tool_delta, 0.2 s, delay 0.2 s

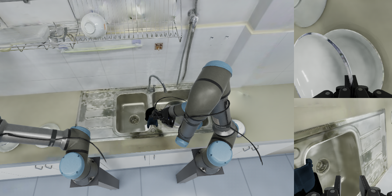R 31 1051 495, -69 71 13, -70 -70 12, 31. L -1095 1161 341, 20 88 43, -39 47 -79, 5. Camera 1266, -1 85 53, 100 1 0

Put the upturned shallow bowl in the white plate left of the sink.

R500500500500500500499 L491509501500499498496
